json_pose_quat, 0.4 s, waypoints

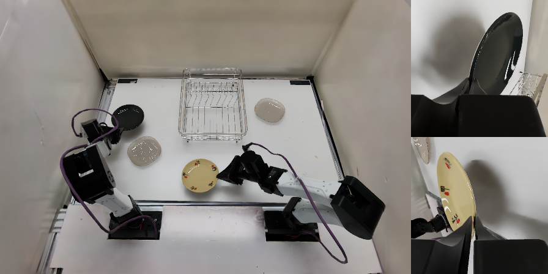R 165 -33 77, 43 66 -61, -16 -62 -77, 3. L 389 422 78, 79 13 -60, 61 -21 76, 5. Camera -168 19 952, 51 1 -86, 0 -100 -1
{"right": {"position": [0.165, -0.033, 0.077], "rotation": [0.406, -0.883, 0.166, -0.168], "gripper": 0.003}, "left": {"position": [0.389, 0.422, 0.078], "rotation": [0.235, 0.678, 0.582, 0.383], "gripper": 0.005}}

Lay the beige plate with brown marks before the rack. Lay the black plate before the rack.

{"right": {"position": [0.195, 0.029, 0.067], "rotation": [0.428, -0.859, 0.180, -0.214], "gripper": 0.000}, "left": {"gripper": 0.000}}
